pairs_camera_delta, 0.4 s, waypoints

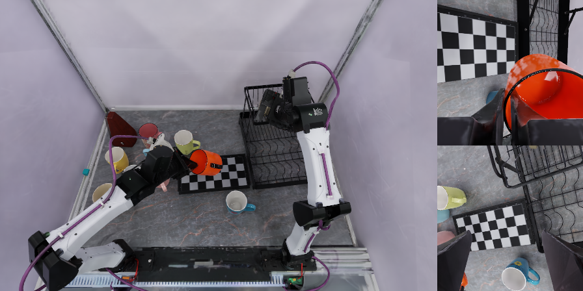R 171 -90 805, -16 -20 97, 93 29 21, 82. L -91 68 829, 44 -30 84, 73 -42 -54, 6. Camera 981, 0 -53 -85

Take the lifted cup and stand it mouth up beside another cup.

R: position x=+24 y=-47 z=+44 rotation rx=+9.5 ry=+3.2 rz=-13.3 grip=-1 | L: position x=-20 y=+44 z=+1 rotation rx=-7.2 ry=-13.5 rz=+12.4 grip=-6
